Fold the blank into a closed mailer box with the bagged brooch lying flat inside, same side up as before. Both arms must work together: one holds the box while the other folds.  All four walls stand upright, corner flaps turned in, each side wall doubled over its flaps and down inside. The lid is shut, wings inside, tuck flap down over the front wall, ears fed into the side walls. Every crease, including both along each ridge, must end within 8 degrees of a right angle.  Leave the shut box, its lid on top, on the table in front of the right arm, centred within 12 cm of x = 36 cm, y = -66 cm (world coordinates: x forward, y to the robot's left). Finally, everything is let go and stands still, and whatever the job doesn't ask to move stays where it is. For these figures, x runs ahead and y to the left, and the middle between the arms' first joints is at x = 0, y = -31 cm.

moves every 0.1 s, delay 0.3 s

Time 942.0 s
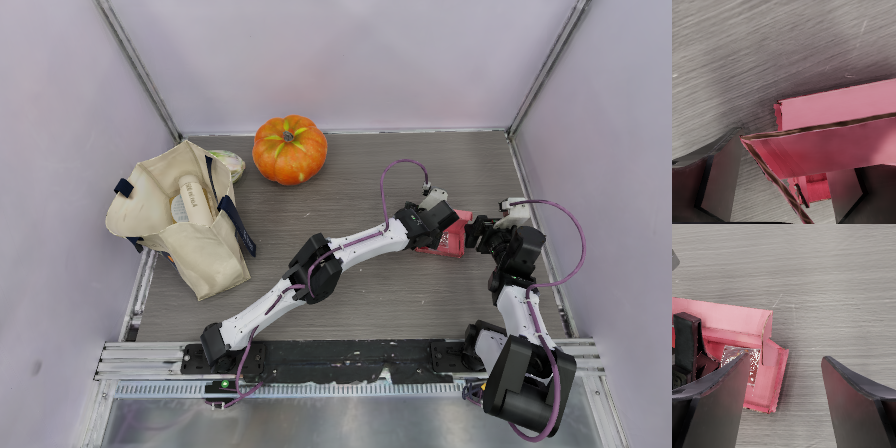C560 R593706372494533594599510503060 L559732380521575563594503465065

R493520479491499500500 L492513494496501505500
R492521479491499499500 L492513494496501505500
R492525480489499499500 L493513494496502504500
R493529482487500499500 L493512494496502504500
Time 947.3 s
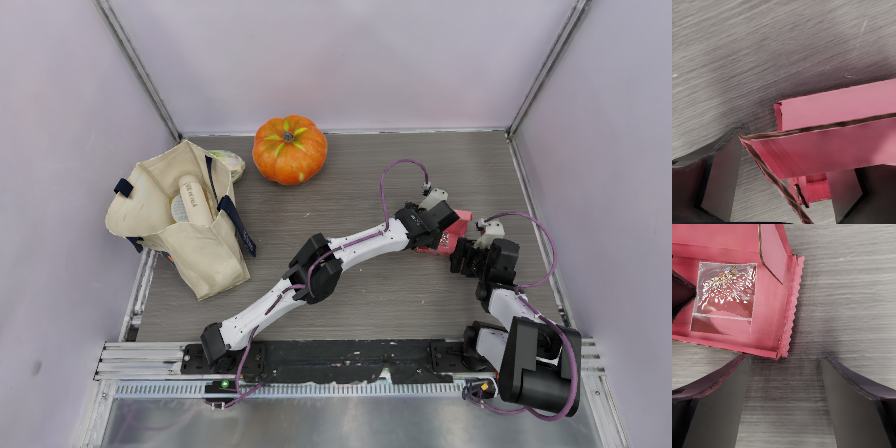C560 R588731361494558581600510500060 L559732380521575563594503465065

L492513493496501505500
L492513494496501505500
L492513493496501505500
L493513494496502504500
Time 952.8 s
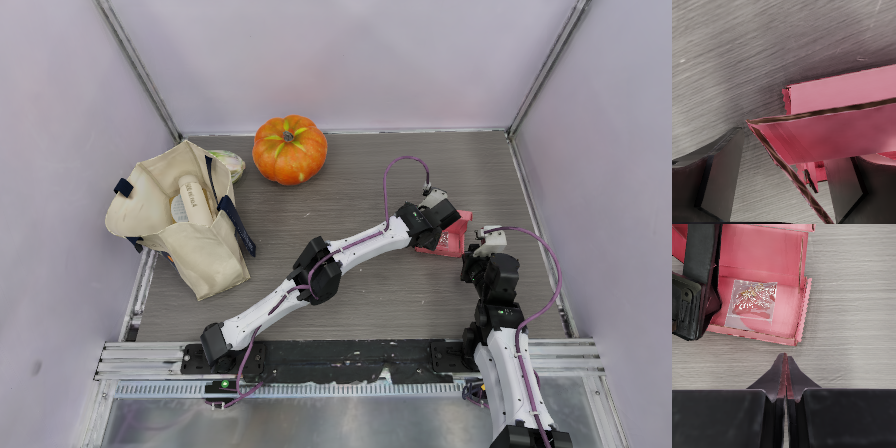C560 R585717355498543590600501501000 L556732378516579559593507464065

R501503499 L503483502502500497500
R500503499 L503484502502500497500
R500502499 L505484503502500496500
L505485503502500496500
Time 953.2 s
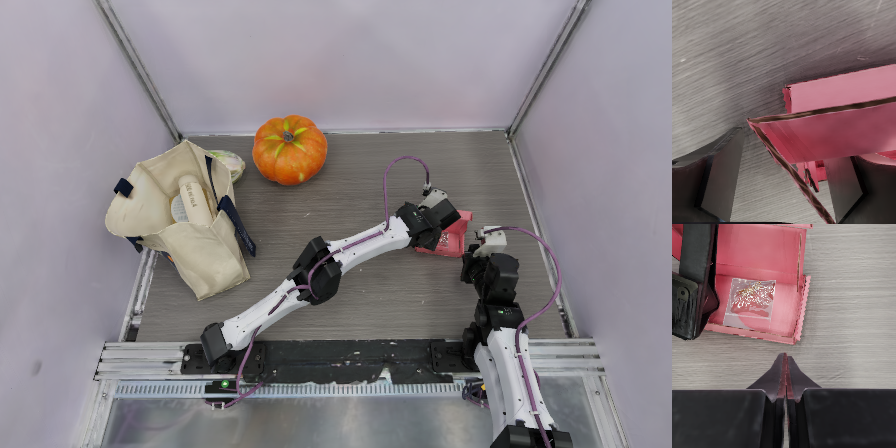C560 R585717355499543590600501501000 L556732378516580558593508464065

L506485503502500496500
L506486503502500496500
L505489503502500497500
L503494502
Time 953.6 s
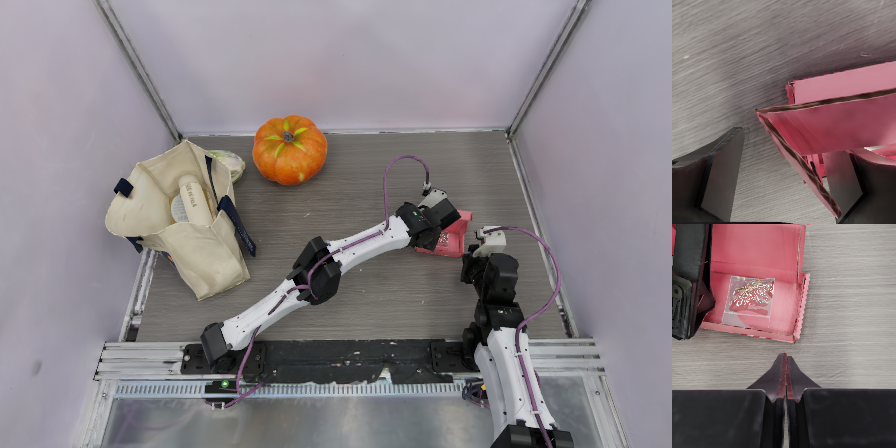C560 R585718355499544590600501500000 L555731378516580558593508464065

L503498501
L502501501
L501502500
L499506499
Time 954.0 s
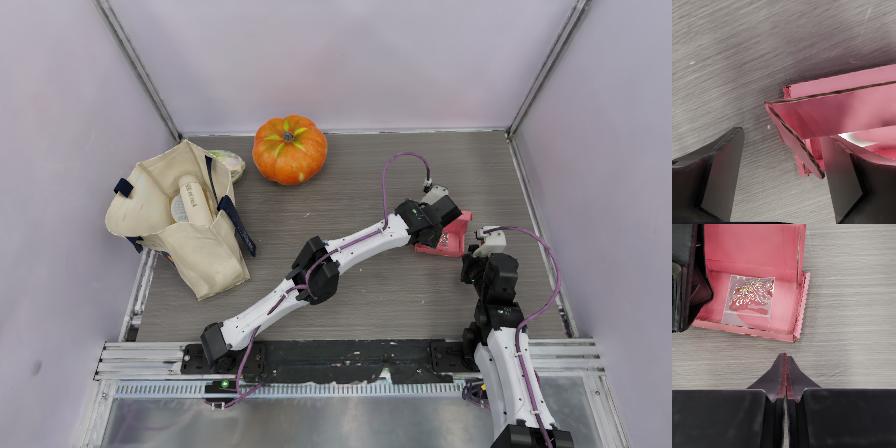C560 R585718355499544590600501500000 L556728379518579559593506465065

L499508499
L499508499
L499507499
L499507499
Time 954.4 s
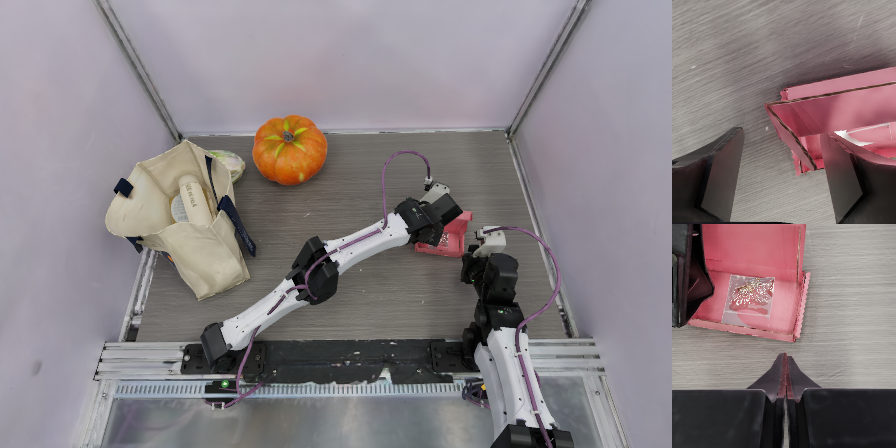C560 R585718355499544590600501500000 L557726379519578560593505464065

L499507499
L499507499
L499507499
L498505497
L498504494
L497502492
L499494492
L501483493502499496500
L501478492502499495500
L501478491502499495500
L503477491503498495500
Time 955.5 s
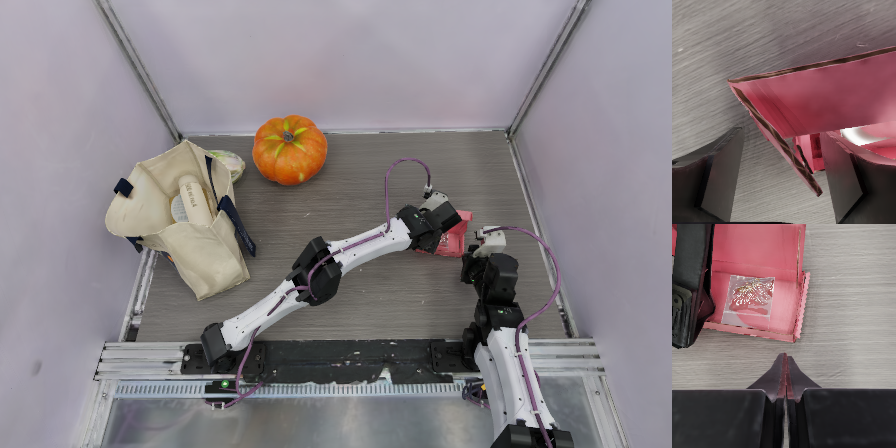C560 R585718355499544590600501500000 L555732376515580558593509463065

L503478491503498495500
L501480491503498495500
L499481492503498496500
L500481497503497496500
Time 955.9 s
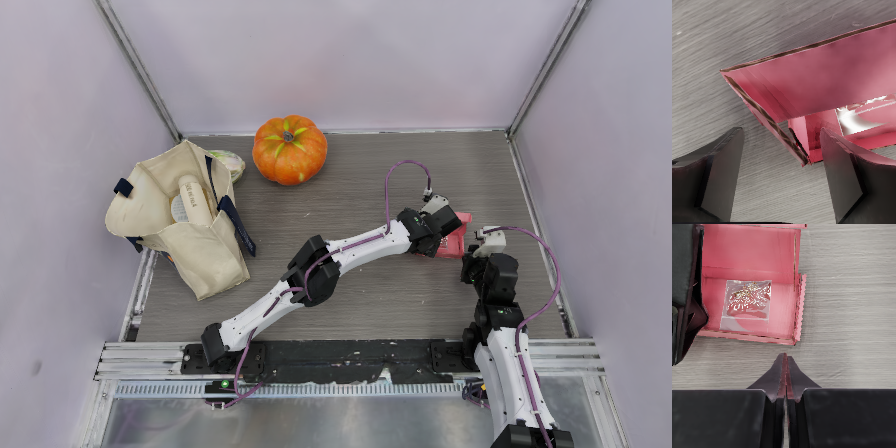C560 R585718355499544590600501500000 L555730372516580557592508462065

L501481499503497495500
L500482498503497496500
L499482497503497496500
L499481496503497496500
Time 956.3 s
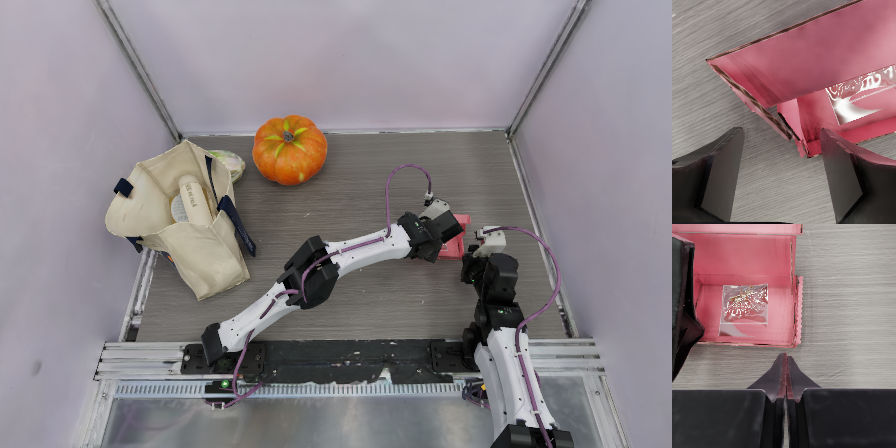C560 R585718355499544590600501500000 L554729368517580557592508462065

L501481497503498496500
L501482500503498496500
L501483503503497496500
L500485504502497496500
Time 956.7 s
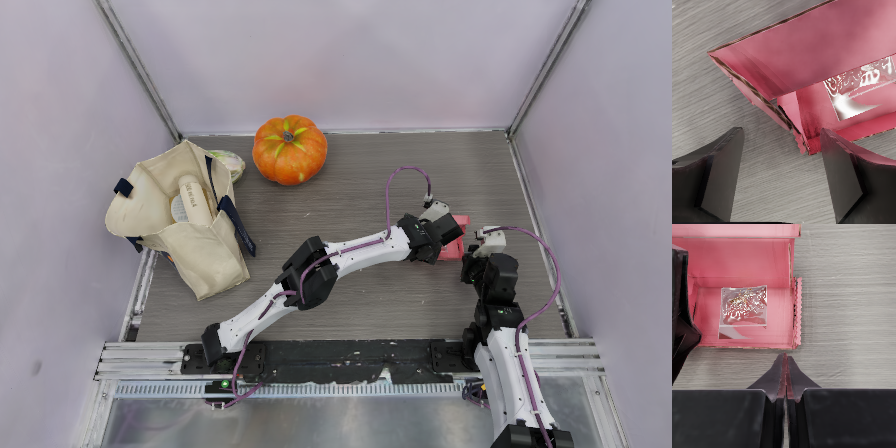C560 R585718355499544590600501500000 L554729366517580557592508462065

L500485504502497497500
L499485505502497497500
L499486504502498497500
L499487504502498498500
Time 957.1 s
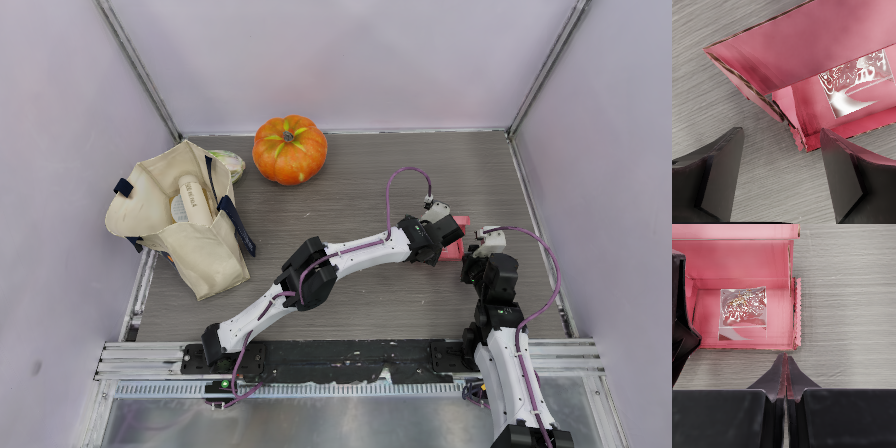C560 R585718355499544590600501500000 L554728366517580557592507462065

L500492503
L500499502
L500504501
L500505500
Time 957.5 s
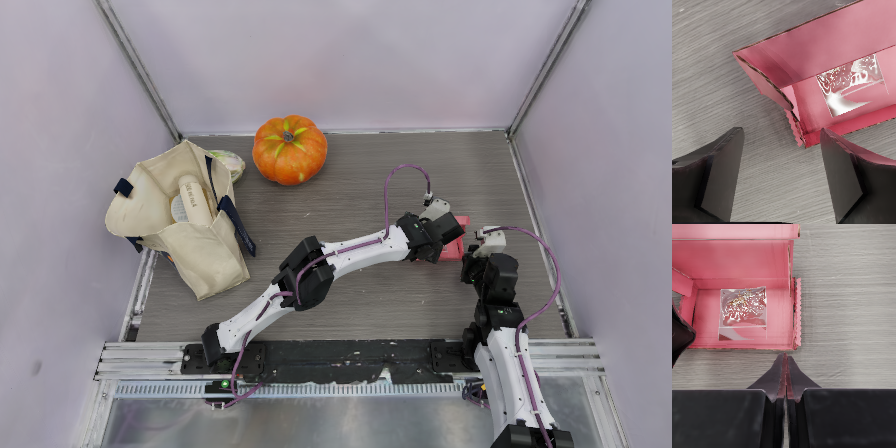C560 R585718355499544590600501500000 L554724366518579559593506464065

L501504500
L501504500
L500504500
L500505500
L499507499
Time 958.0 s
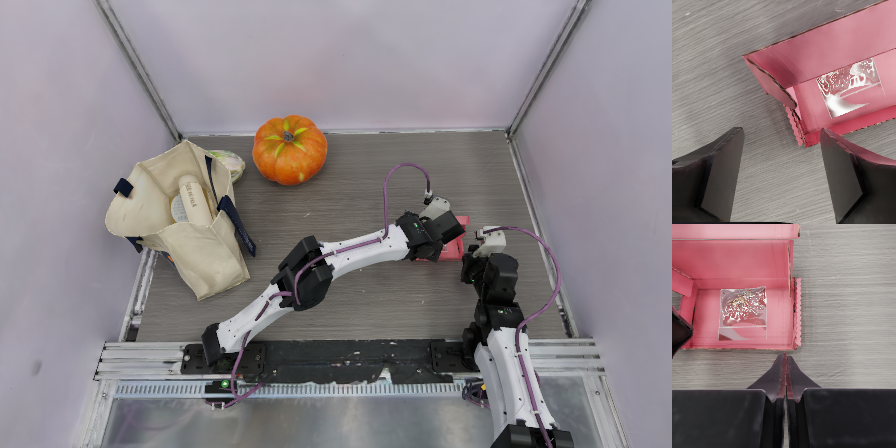C560 R585718355499544590600501500000 L554723366518578560593505464065

L499507499
L499507499
L498508499
L498508499
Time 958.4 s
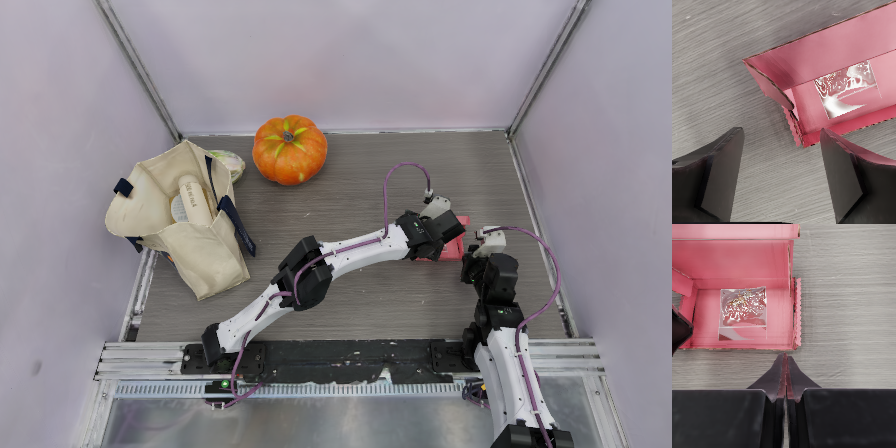C560 R585718355499544590600501500000 L555722367519578560593505464065

L499507499
L499506499
L499503499
hold
hold
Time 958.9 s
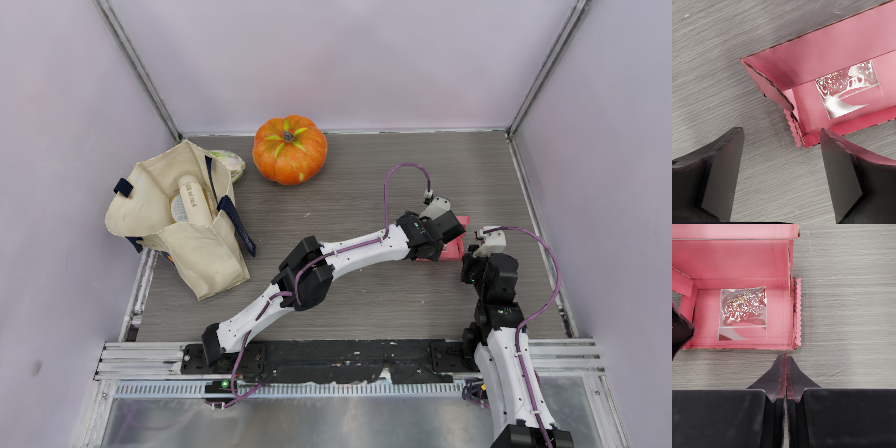C560 R585718355499544590600501500000 L554724367518578560593506464065

hold
L499491499
L498485499
L498477498
L499469497
L497468493
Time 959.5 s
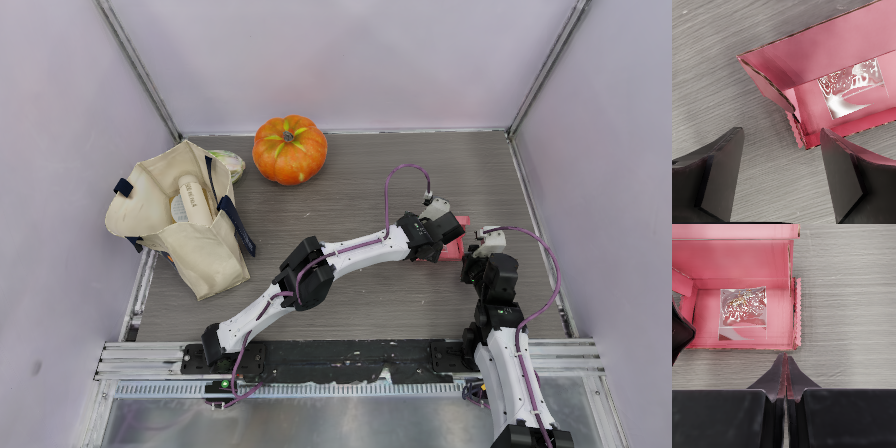C560 R585718355499544590600501500000 L554724366517579559593507464065

L493471490
L486477489501502499500
L482475490502504497500
L480472492504505495500
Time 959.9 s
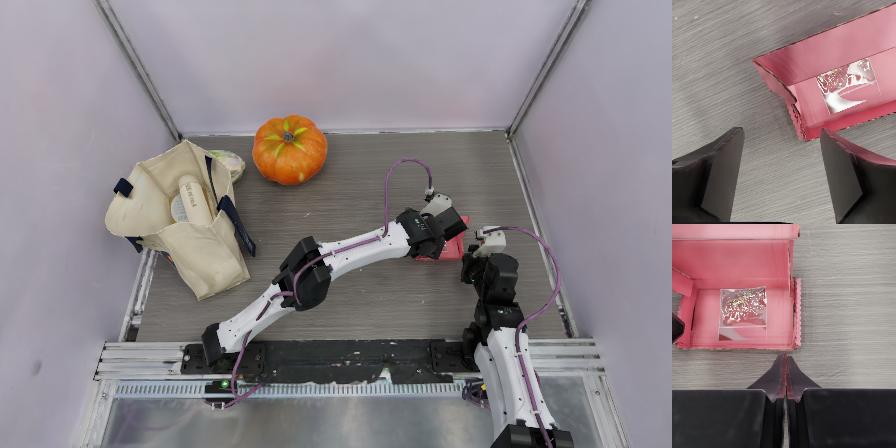C560 R585718355499544590600501500000 L554720366517579559593507464065

L487466498506506491500
L492467502508507489500
L493473504508507489500
L494478505507507490500
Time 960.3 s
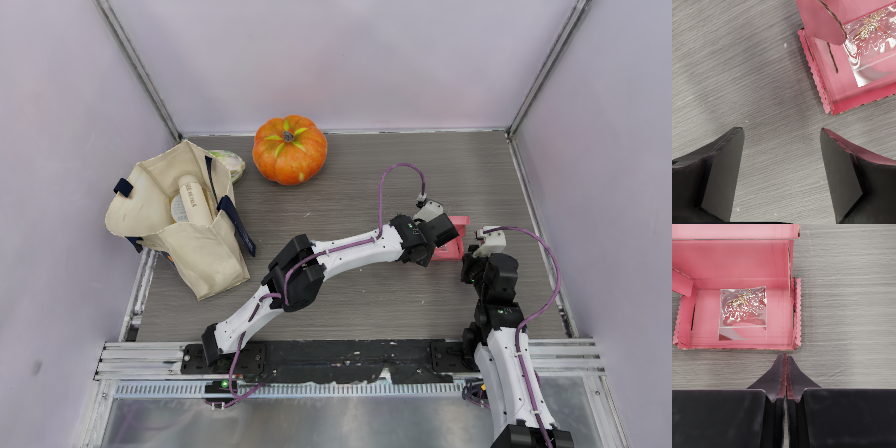C560 R585718355499544590600501500000 L546720362514581558592511462065

L499480506505505491500
L500480508505504491500
L499481508504504492500
L494482506504504492500
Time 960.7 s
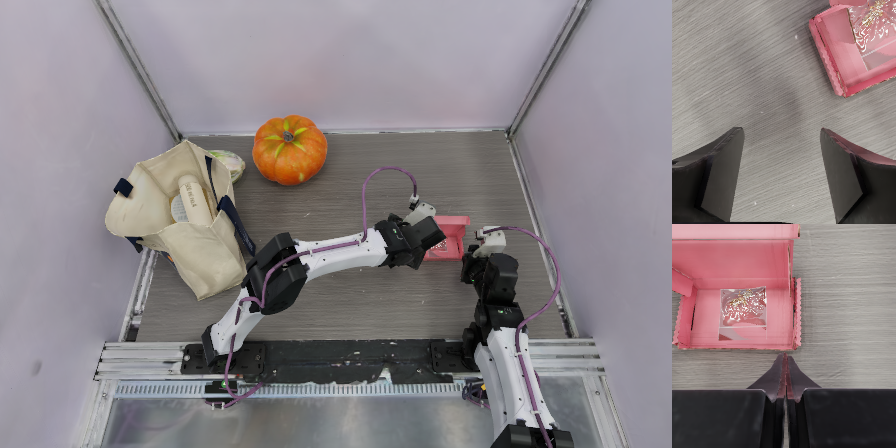C560 R585718355499544590600501500000 L541717360520577560590510457065

L494480506504504492500
L495479506504504492500
L498479506504504492500
L500481505503503492500
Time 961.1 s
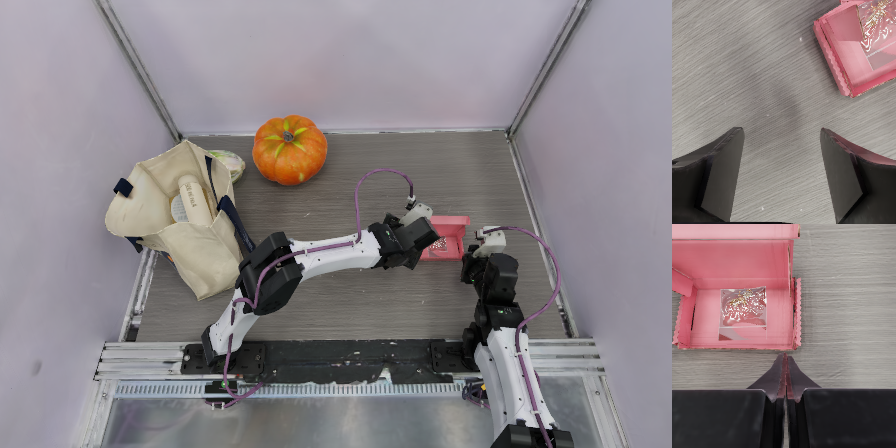C560 R585718355499544590600501500000 L539718361522576562589510455065

L501483504502503493500
L502484504501502494500
L502483503501502494500
L502483503501502494500
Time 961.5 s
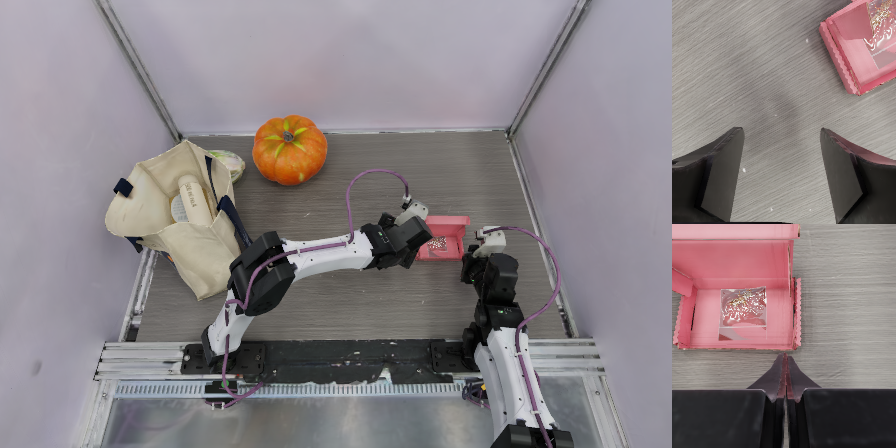C560 R585718355499544590600501500000 L538716362525574563588510454065

L502484503501501494500
L502485503501501494500
L502489502501501496500
L501496500
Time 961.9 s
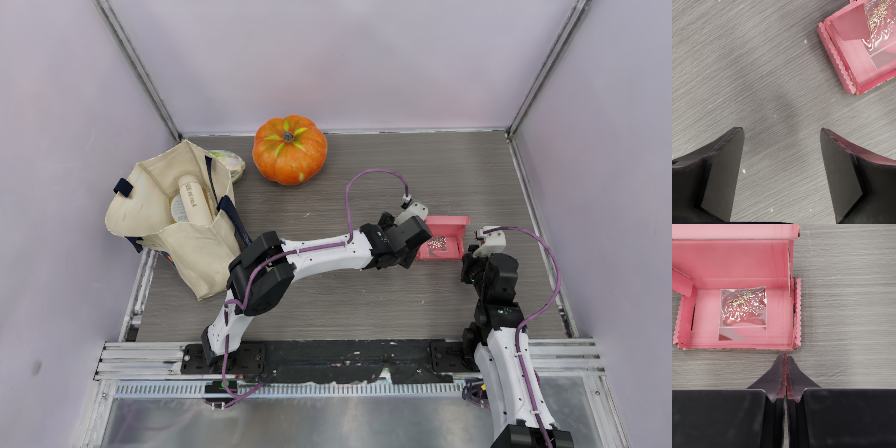C560 R585718355499544590600501500000 L538716362527573563588509453065

L500503499
L499506499
L499505499
L500504500
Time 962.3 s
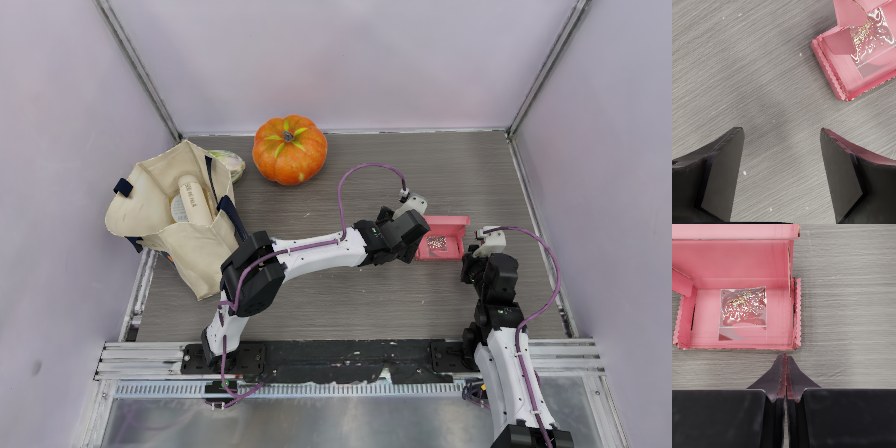C560 R585718355499544590600501500000 L539711363531571563588504452065

L500503500
L500503500
L500503500
L500503500
L500503500
L500503500
L500503500
L500503500
L500503500
L500503500
L500502500
L500502500
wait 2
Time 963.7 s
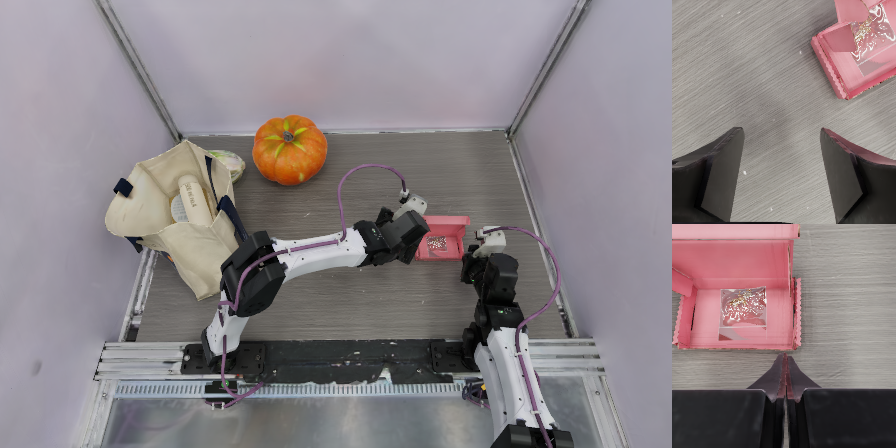C560 R585718355499544590600501500000 L538712363531571563587505452065

hold
hold
L500498500
R492505499498499499500 L500498500
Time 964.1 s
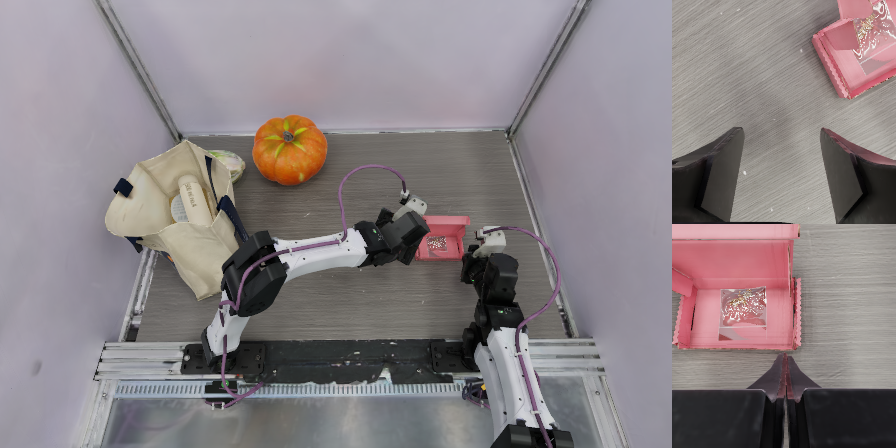C560 R585718355499544590600501500000 L538713363530572563587505452065

R483511498495499499500 L501498501
R476517496493499500500 L501498501
R476521495491500501500 L501498501
R484522498491504500500
R489519503492506500500
R494511506496506501500
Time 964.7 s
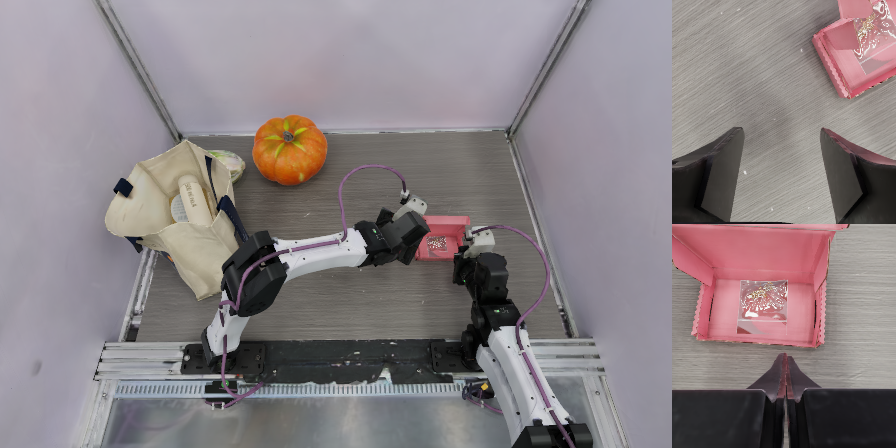C560 R578721354494548587600500506000 L538712363530572563587505452065

R495506509499506501500
R494499512502505502500
R491497513503503502500
R492498511502503502500
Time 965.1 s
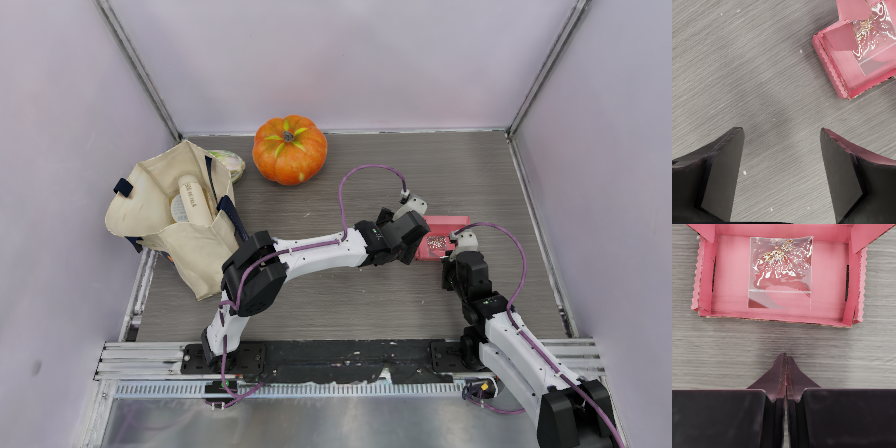C560 R574730351496561579600499506000 L538712363530572563587505452065

R494497512503503502500
R494494514505502502500
R495495513505502502500
R496495512504501502500
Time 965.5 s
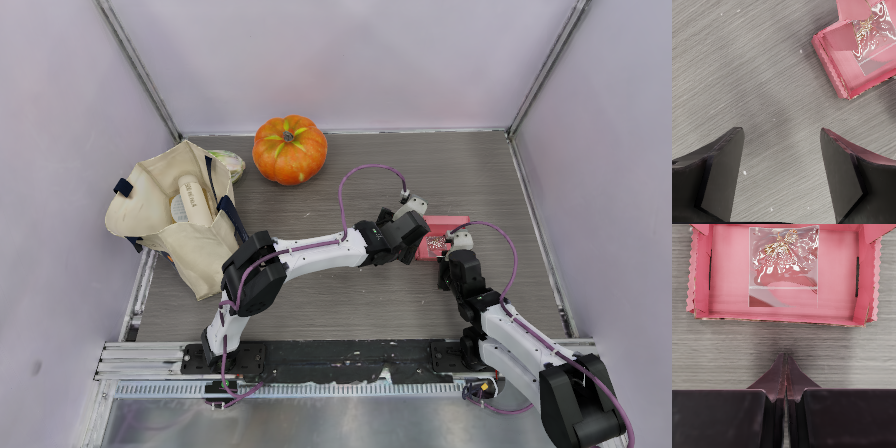C560 R573732352498563578600499504000 L538712363530572563587505452065

R496495511503501502500
R497495510503501501500
R497495510
R498495509
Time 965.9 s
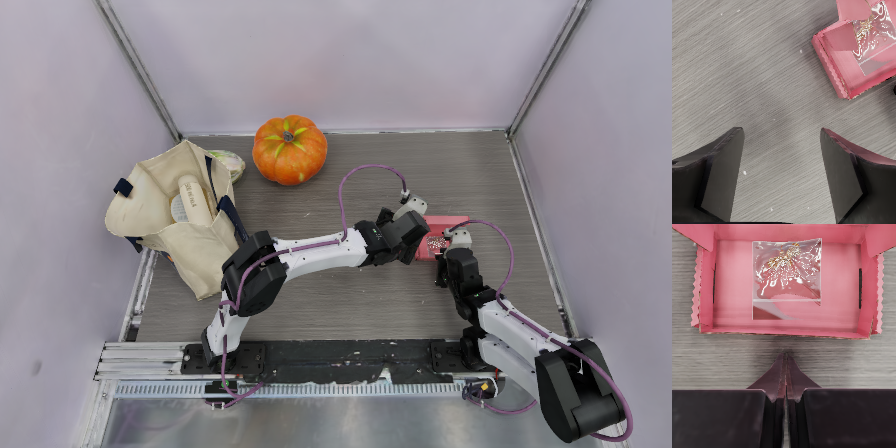C560 R572732355498561579600499503000 L538712363530572563587505452065

R498495507
R498495505
R499495505
R499495505
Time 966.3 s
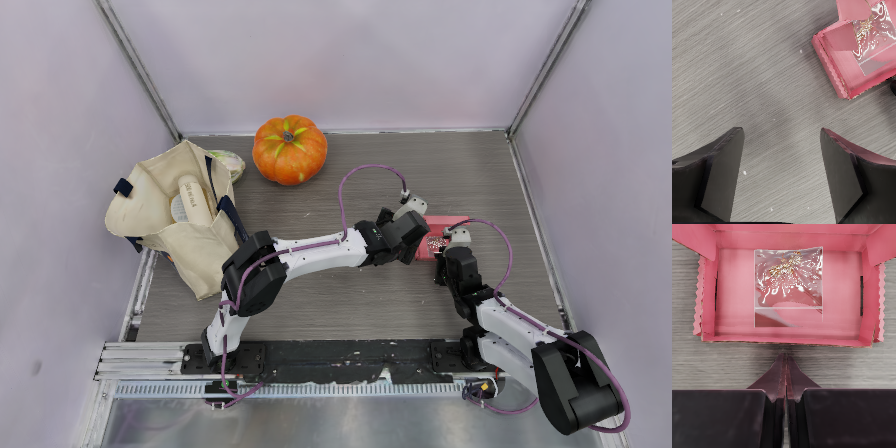C560 R572732356498560580600499503000 L538712363530572563587505452065

R499496504
R499495505
R499495504
R499495504
R499497503
R500498501
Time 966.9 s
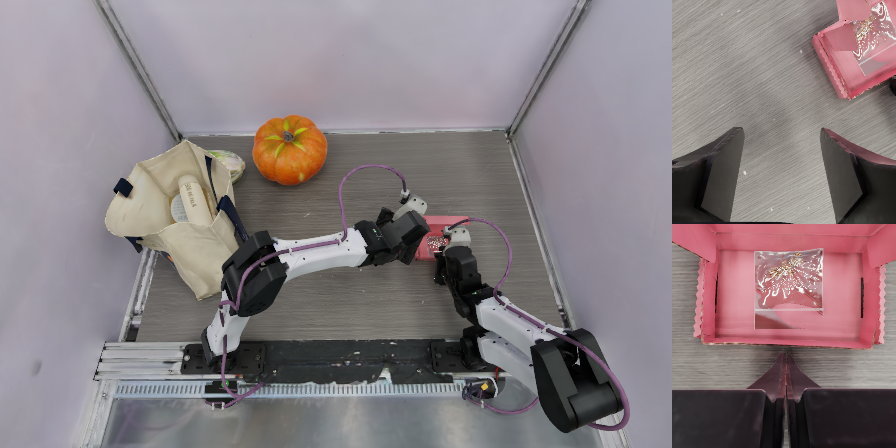C560 R572732356498560580600499503000 L538712363530572563587505452065

hold
hold
R500498501
hold
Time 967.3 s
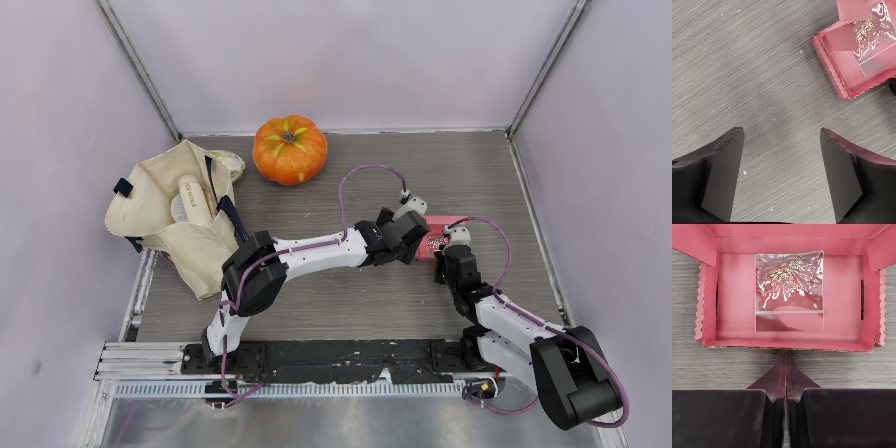C560 R571732357499560580600500502000 L538712363530571563587505452065

hold
hold
hold
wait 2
R500501500
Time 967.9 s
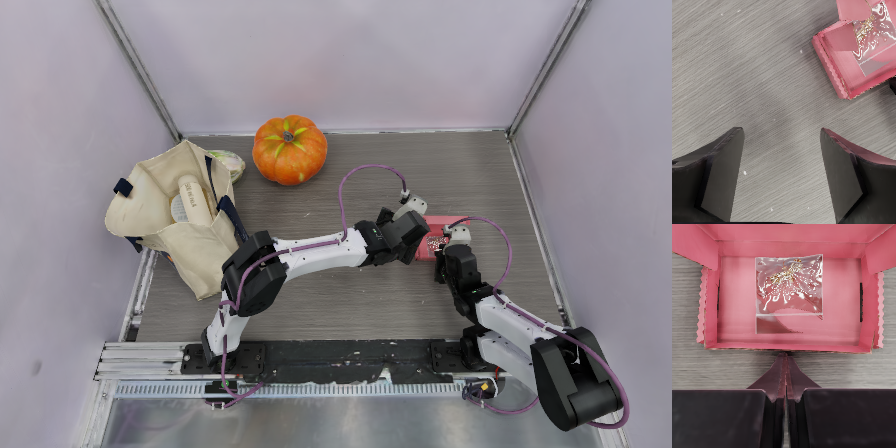C560 R571732357499560580600500502000 L538712363530571563587505452065

R500501501
R500501502
R500501503
R500500503
R499499504
R498498504
R499498503
R499497503
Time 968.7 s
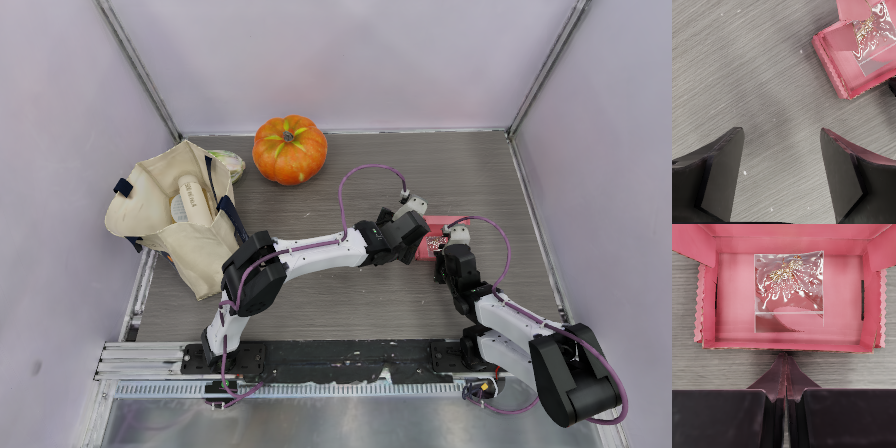C560 R571732357499561579600499502000 L538712363530571563587505452065

R499497503
R499498503
R499498503
R499498502
hold
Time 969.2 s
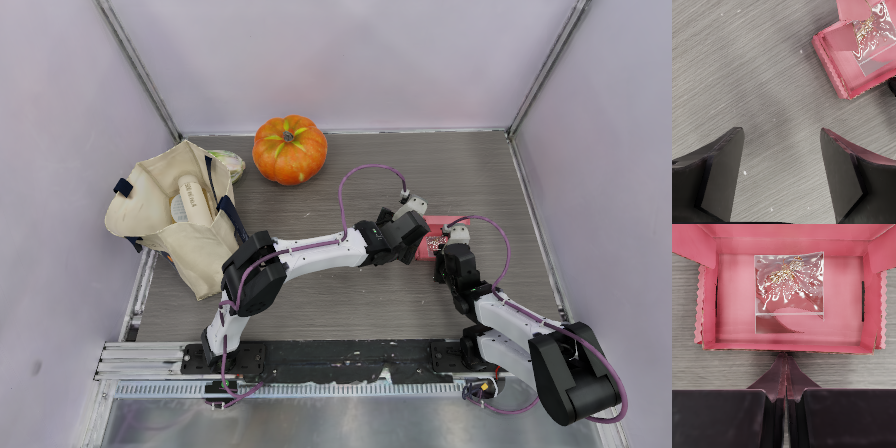C560 R571732357499561579600499502000 L538712363530571563587505452065

hold
hold
R499501501
R499501503
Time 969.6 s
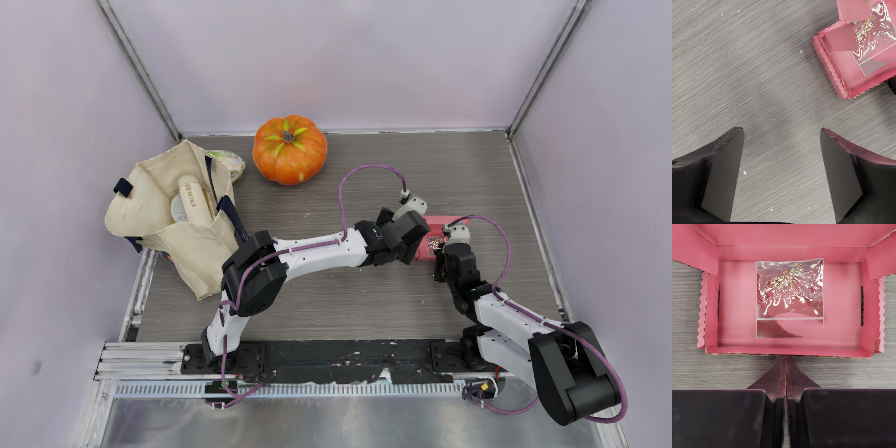C560 R571732358499560580600500502000 L538712363530571563587505452065

R499501505
R499501507
R499499509
R499499508
R499498508
R498499507
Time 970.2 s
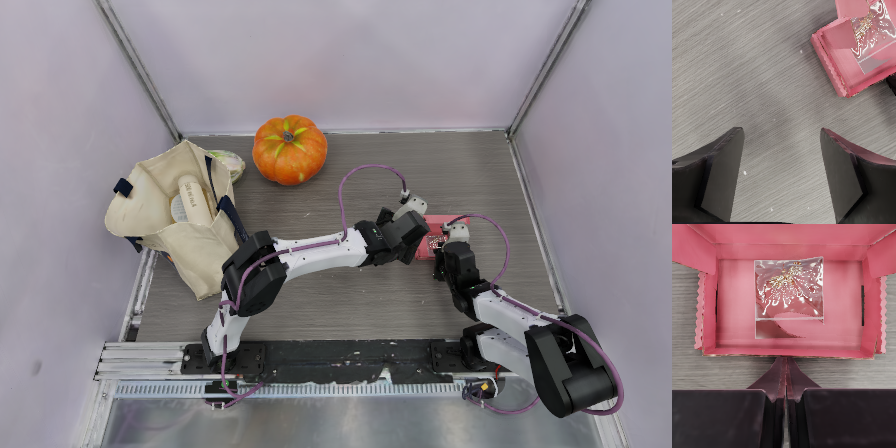C560 R571732359499561580600499502000 L538712363530571563587505452065

R498498508
R498499508
R499499508
R499499508
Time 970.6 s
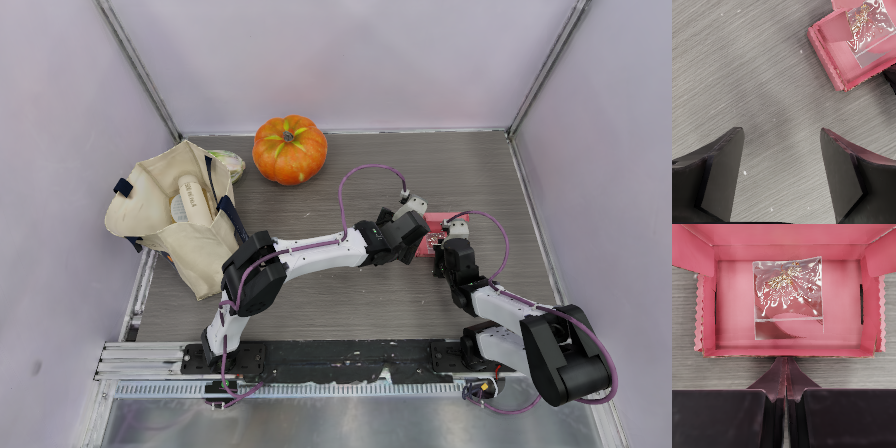C560 R571732362499560580600499502000 L538712363530571563587505452065

R499499506
R499499503
R498499502
R499499501
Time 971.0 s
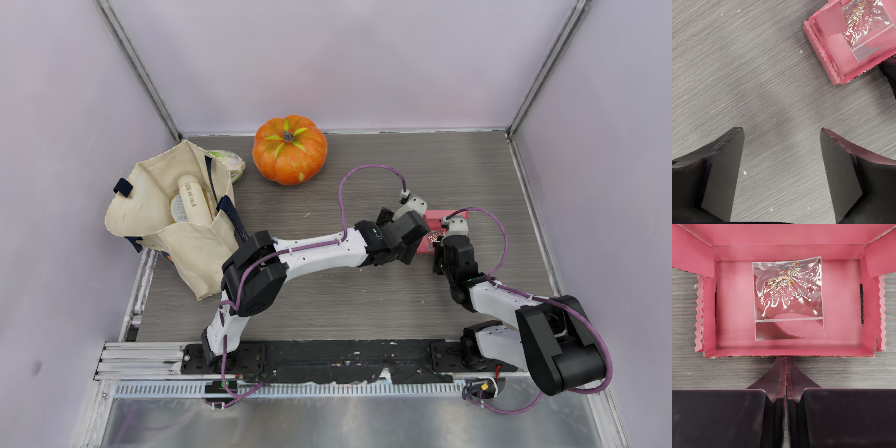C560 R571732363499560580600499501000 L538712363530571563587505452065

hold
hold
R499499501
hold
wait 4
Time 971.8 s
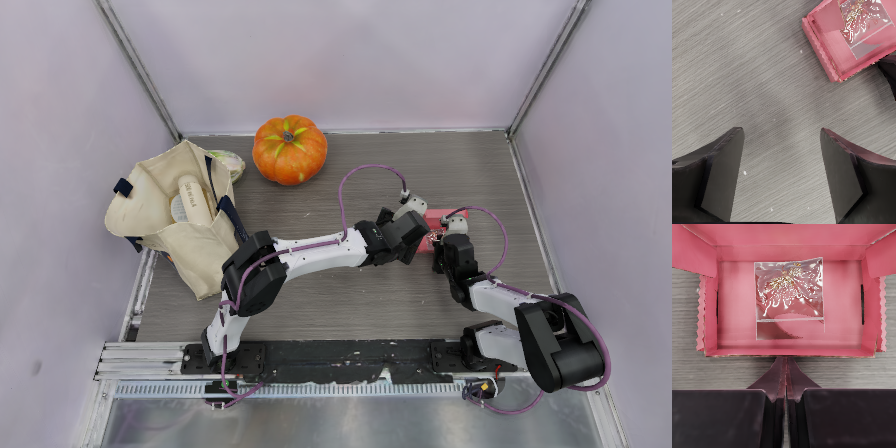C560 R571732364499560580600500502000 L538712363530571563587505452065

R500498495500499500500
R501497490
R515488487501498500500
R530484484
R537489483497499499500
R530501483494497498500
R516510484491493499500
R508511488491492500500
